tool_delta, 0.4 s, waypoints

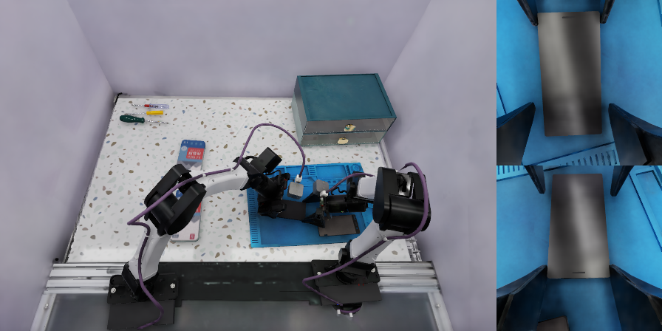R 216 935 389, -91 40 12, 14 3 99, 69. L 119 925 404, 65 75 -15, -18 -4 -98, 80. Camera 957, 2 86 52, 100 -2 0

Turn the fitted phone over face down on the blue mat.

R531491454515464516490 L476501394517504477499
